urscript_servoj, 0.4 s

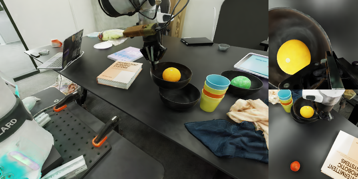R joints -6 21 6 -130 -27 147 25, 525 -21 136, -1 -21 -98, 3 98 -21, 4. Camera 57 -314 405, 60 54 -59, 65 -76 -2
servoj([-0.1002, 0.3636, 0.1088, -2.2658, -0.4747, 2.5624, 0.4311])
rq_move(243)

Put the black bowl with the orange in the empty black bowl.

servoj([-0.1476, 0.3516, 0.0889, -2.2822, -0.4733, 2.5899, 0.3437])
rq_move(254)
